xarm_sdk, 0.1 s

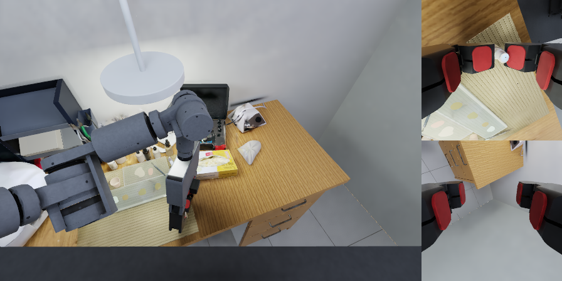R 342 -504 479, 59 0 -81, 81 3 59, 106. L 403 102 28, -21 10 -97, -94 25 23, 2. Base. Head 0 50. Camera 136 2 758, 65 0 -76, 0 -100 0
right.set_servo_cartesian([342.1, -504.3, 478.9, 143.7, 0.9, 91.1])
right.set_gripper_position(850)
left.set_servo_cartesian([403.1, 102.1, 28.5, 166.9, 2.4, -105.6])
left.set_gripper_position(15)
base.move(0.0, 0.0, 0.0)
head.move(0.0, 49.7)

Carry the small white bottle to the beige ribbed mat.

right.set_servo_cartesian([342.1, -504.4, 478.8, 143.8, 1.0, 91.0])
left.set_servo_cartesian([400.5, 102.3, 28.7, 166.9, 2.3, -105.5])
left.set_gripper_position(333)
head.move(0.0, 49.6)
